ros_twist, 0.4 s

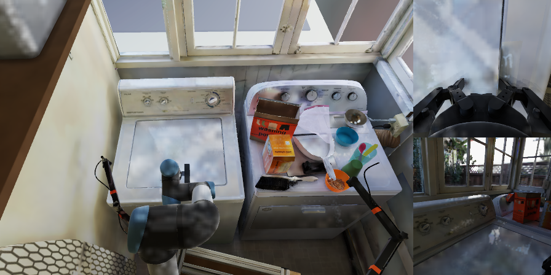R 555 169 2, 28 1 -96, -96 -3 -28, 85. Camera -60 4 1242, 58 1 -81, 0 -100 -1

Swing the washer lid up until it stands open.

twist: {linear: {x: 0.016, y: 0.001, z: 0.016}, angular: {x: 0.00, y: 0.00, z: 0.00}}
gripper: {position: 0.085}
